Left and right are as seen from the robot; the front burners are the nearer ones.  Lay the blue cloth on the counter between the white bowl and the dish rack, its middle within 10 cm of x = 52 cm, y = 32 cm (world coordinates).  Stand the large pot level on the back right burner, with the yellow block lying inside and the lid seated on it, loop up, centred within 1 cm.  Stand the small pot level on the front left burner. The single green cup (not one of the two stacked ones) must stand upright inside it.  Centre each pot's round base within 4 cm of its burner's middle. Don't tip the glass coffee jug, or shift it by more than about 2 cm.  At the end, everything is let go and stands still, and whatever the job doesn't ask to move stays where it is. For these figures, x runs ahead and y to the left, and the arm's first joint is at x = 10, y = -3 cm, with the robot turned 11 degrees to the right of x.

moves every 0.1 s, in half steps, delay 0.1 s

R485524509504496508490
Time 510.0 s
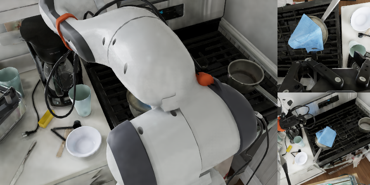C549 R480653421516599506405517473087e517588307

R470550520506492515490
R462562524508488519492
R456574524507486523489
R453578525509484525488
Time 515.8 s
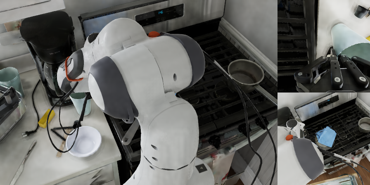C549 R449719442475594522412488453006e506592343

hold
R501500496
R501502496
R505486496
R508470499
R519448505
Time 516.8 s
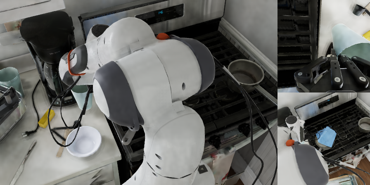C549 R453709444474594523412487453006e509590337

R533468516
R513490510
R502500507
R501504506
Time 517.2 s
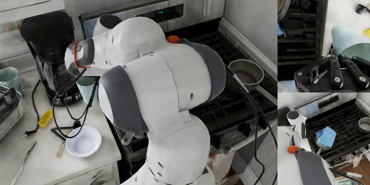C549 R458703445474594523412487454006e512589333

R501504508
R500502510
R498502509
R495502506
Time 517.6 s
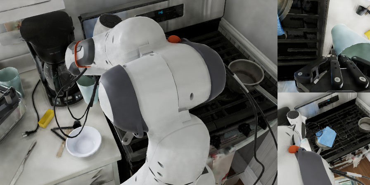C549 R459703445475594522413488453006e512589333

R495502504
R494502501
hold
hold
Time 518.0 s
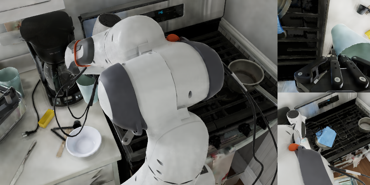C549 R458704446475594522413488452006e511589334

hold
hold
hold
R526470512500506500495
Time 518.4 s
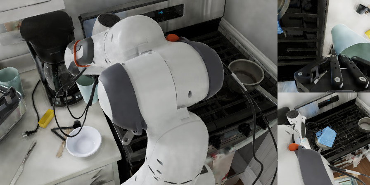C549 R458704446475594522413488453006e511589334

R548442527500512500495
R578414540500518500495
R597394547500522500495
R613392549500522500495
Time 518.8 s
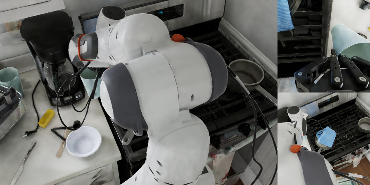C549 R464697451477594523410488458006e513589333

R618396550500522500495
R610418544500520500495
R596438539500518500495
R584454535500516500495
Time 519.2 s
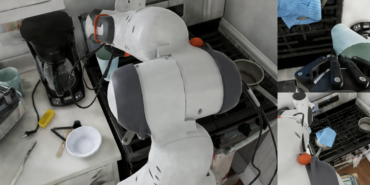C549 R482682459480594526406488469005e516588330

R559470522499512502495
R560476524497512500495
R566478528497514500495
R577478534498516499495
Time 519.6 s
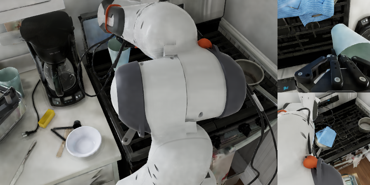C549 R492677463481594528404488476005e518588330

R565484530500512500495
R568488532500512500495
R570492534498512499495
R580492537498512499495
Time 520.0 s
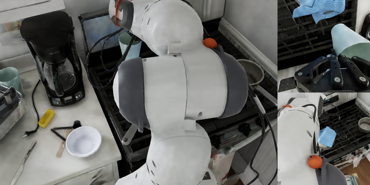C549 R503674467483594530402488484005e519588331

R566496533497510500495
R570496531497510500495
R574498532499508502495
R583498533500510500495
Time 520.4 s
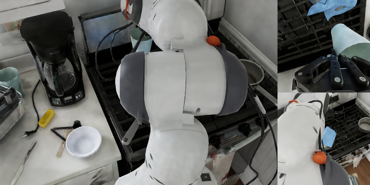C549 R515673471486594530401488491005e519589334

R568498527500506500495
R569500525499506502495
R573500523499506502495
R583500523500506503495
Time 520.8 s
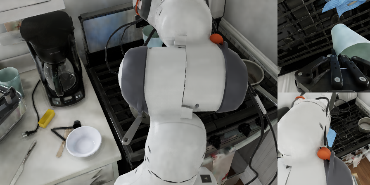C549 R526673474489595531401489498005e520590337

R568500520
R569500518500502503495
R571500516502504504495
R579500515502506504495
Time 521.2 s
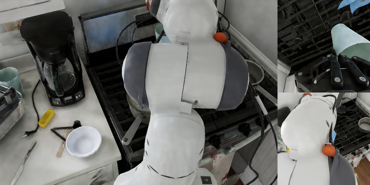C549 R539673476491595531401490503005e522590340

R563502513
R568502510501502506495
R571504506501502506495
R581504507501504506495
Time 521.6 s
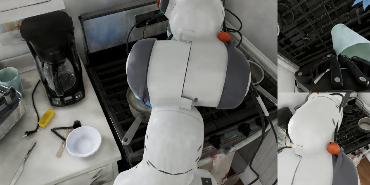C549 R551673477493595531401490509005e523591342

R566504506
R568504504502502504495
R570504501504502505495
R580506498504502505495
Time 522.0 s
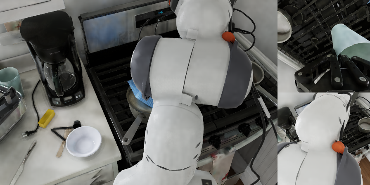C549 R563673476495595531401490513005e525592344

R564506499
R568506497502502504495
R571506496502502504495
R580506494504502505495
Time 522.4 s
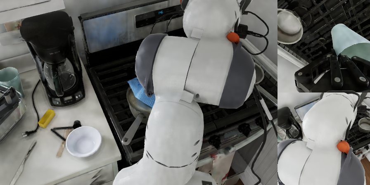C549 R574674474496595531402490517005e527593346

R565506497504500505495
R571506496504502505495
R574508496504502505495
R582508495504502505495
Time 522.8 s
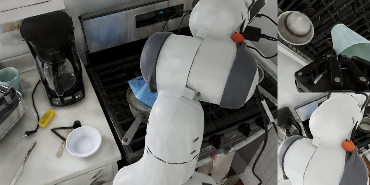C549 R586675471497595531403490521005e529594348

R567506498
R572506498504502505495
R574506499505502504495
R584508496505502504495
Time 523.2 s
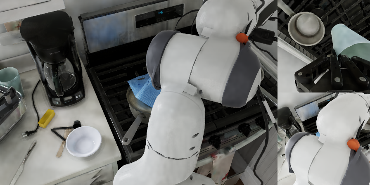C549 R597676469498595531404490525005e532595350

R568508500
R572508498502502504495
R577508499505502504495
R582508498505502504495
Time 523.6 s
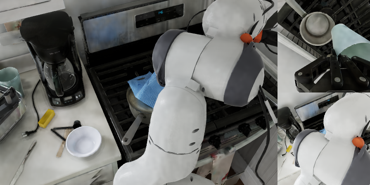C549 R609677466500595531405490529005e535597353

R573508501505502504495
R567506501
R555506504505500504495
R548504507505498504495
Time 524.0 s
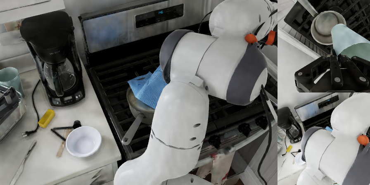C549 R620678464501595531406490533005e538600356

R542504507505498504495
R535502507505498504495
R530502508505498504495
R527502508506496505495
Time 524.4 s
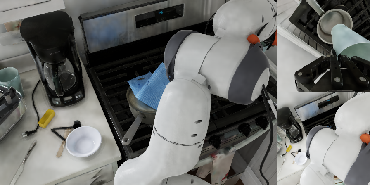C549 R625679463502595531407490535005e540601358

R524502508506496505495
R525502507506496505495
R524502505506496502495
R517502508506496502495
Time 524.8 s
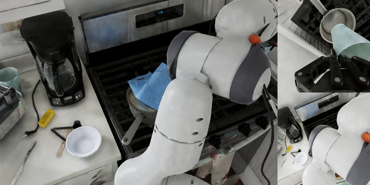C549 R629679463502595531407490536005e542603359

R511502509505496504495
R507500510506494505495
R505500509506494505495
R505500509508494503495
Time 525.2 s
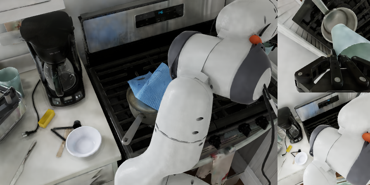C549 R630679463502595530407490536005e542603360

R504500508506496502495
R505500506505496504495
R504500505
R501500506
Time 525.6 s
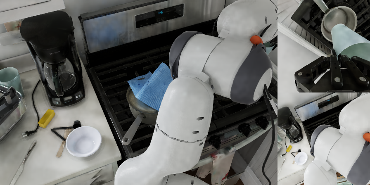C549 R630679463500595532407488534005e543604360

hold
R496500502
hold
hold
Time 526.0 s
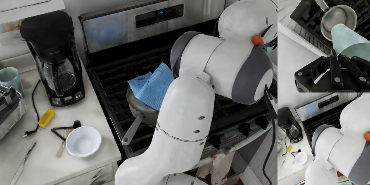C549 R631679464499594533407488533005e544604361

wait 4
R489526504
R479554511
R477560513
R483578512
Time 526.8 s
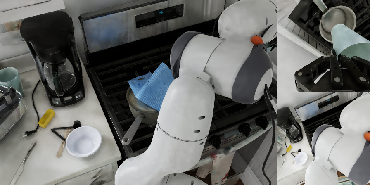C549 R629682465498595533406487533005e544605361

R491586508
R495588504
R497572500
R500562500
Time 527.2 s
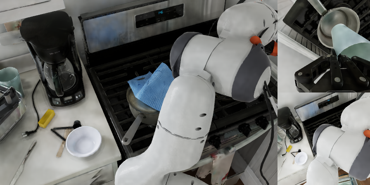C549 R627693466498595532407486534005e544606363

R500550500
R500544500
R501540498
R501534498
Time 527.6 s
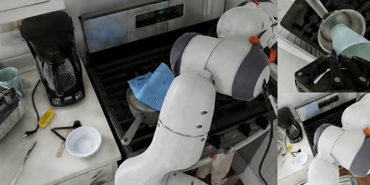C549 R627701466498595532407486534005e545608365

R501530498
R501526498
R501526498
R501526498
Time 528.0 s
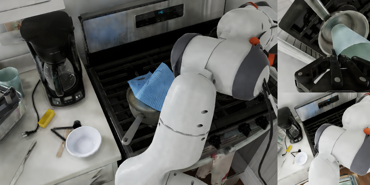C549 R627705466498595532407486534005e545609366

R501524498
R501518498
R501512498
R501508498
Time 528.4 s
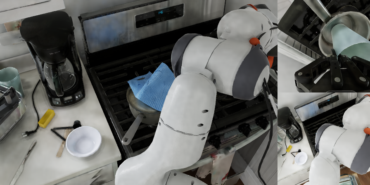C549 R627707466498595532407486534005e545610367

R501506498
R500504497
R497502498
R497498498
